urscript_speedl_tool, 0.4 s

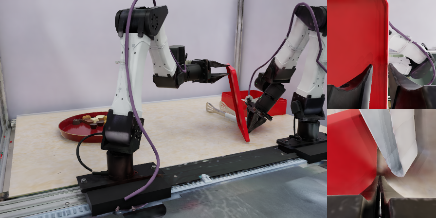R 307 355 1044, -59 81 -1, 81 59 -2, 0. L 213 136 1049, 90 -6 44, -6 -100 0, 24. Camera 367, 0 26 97, 100 0 0

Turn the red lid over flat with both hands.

speedl(in_tool([0.002, 0.002, -0.002, 0.00, 0.00, 0.00]), a=5) # right
rq_move(255) # right
speedl(in_tool([-0.002, 0.005, 0.001, -0.02, -0.01, 0.01]), a=5) # left
rq_move(255) # left
